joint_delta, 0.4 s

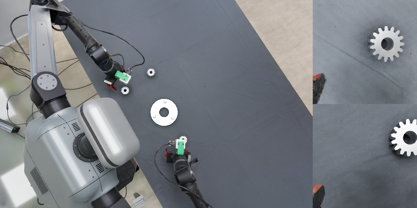R joints 11 119 -36 -39 -66 33, 279 -198 75, 15 34 -93, 82 -57 -8, 84. L joints -8 109 -30 35 62 -24, 217 232 72, 6 -36 -93, -85 -51 15, 84. Camera 246 -61 1231, 6 9 -99, 86 -52 0

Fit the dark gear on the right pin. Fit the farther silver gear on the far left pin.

R505511450528556383500 L476501450444453650500
